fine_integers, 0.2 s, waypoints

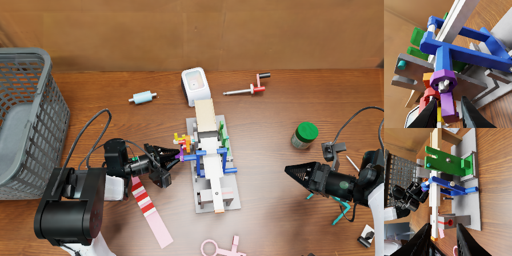R 249 -220 200, 47 75 -46, 3 -54 -84, 27. L 340 87 108, 34 -93 -16, -53 -5 -85, 24. Camera 20 36 866, 48 0 -88, -2 -100 -1
24942,-21975,19998,-20790,2613,-5370,2663,33983,8743,10838,9895,-20840,19553,2354

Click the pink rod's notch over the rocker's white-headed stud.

24270,-21283,19481,-20850,926,-5366,3180,33238,10883,11158,9849,-20873,19547,2410
